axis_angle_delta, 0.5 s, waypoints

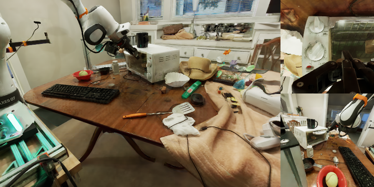R 657 -38 175, 62 -18 -76, 30 95 2, 0. Camera 2 -665 378, 65 61 -45, 67 -74 -4

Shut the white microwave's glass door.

position: 2.5 -1.2 0.4; rotation: -0.79 -0.07 0.61 1.6
